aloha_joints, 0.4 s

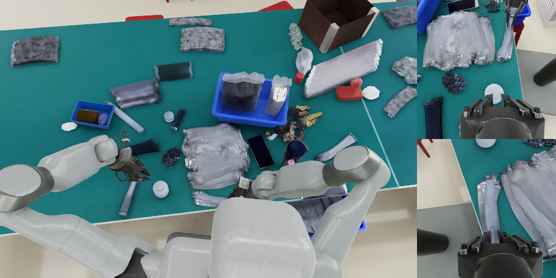R joints 43 63 -120 111 81 -12 -2, 351 -33 42, 3 40 -92, 99 -10 -1, 17. L joints 90 37 -25 -110 -59 1 38, 363 301 200, 7 -42 -91, -99 -17 0, 20. Camera -41 44 1384, 45 3 -89, 10 -100 2
[1.573, 0.643, -0.433, -1.913, -1.024, 0.025, 0.664, 0.22, 0.744, 1.092, -2.098, 1.931, 1.412, -0.218, -0.037, 0.19]

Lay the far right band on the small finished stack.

[1.573, 0.643, -0.433, -1.913, -1.024, 0.025, 0.664, 0.22, 0.721, 1.095, -2.105, 1.916, 1.399, -0.205, -0.029, 0.00]
